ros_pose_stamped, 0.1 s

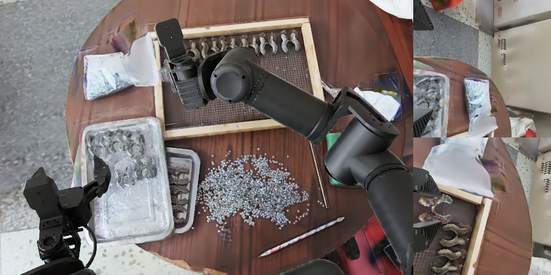R 640 -61 70, 56 1 -83, 2 -100 0, 38. L 481 237 139, 81 -10 -58, -14 -99 -2, 108. Camera 165 46 1031, 27 -11 -96, -37 -93 0
right_pose: {position: {x: 0.6401, y: -0.0607, z: 0.0697}, orientation: {x: -0.956, y: -0.011, z: -0.294, w: 0.001}}
right_gripper: {position: 0.0381}
left_pose: {position: {x: 0.4814, y: 0.2375, z: 0.1390}, orientation: {x: 0.886, y: -0.068, z: 0.459, w: 0.024}}
left_gripper: {position: 0.1078}

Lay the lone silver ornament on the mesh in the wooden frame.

right_pose: {position: {x: 0.6500, y: -0.0611, z: 0.0651}, orientation: {x: -0.955, y: -0.019, z: -0.295, w: 0.004}}
right_gripper: {position: 0.0254}
